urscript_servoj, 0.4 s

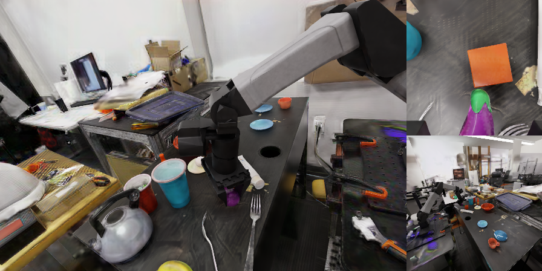R joints 31 138 116 -58 15 69, 424 250 56, 27 -14 -95, -62 -78 -6, 34. Camera 229 544 439, 55 -69 -47, -83 -51 -22
servoj([0.5430, 2.4159, 2.0225, -1.0124, 0.2656, 1.1986])
rq_move(139)

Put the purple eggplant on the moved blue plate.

servoj([0.5473, 2.3421, 1.9857, -1.0037, 0.2648, 1.2014])
rq_move(255)
